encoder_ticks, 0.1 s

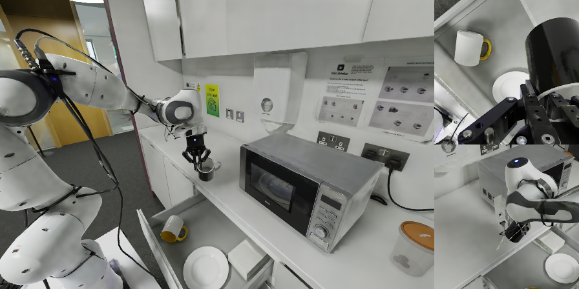R joints -43 -14 43 -127 4 113 128, 477 1 162, -7 -10 -99, 75 -66 1, 10. Camera 44 -541 593, 66 63 -42, 68 -73 -3
1557,1888,2539,603,2098,3337,3502,10

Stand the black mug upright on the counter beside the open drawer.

1560,1945,2593,669,1978,3298,3482,0
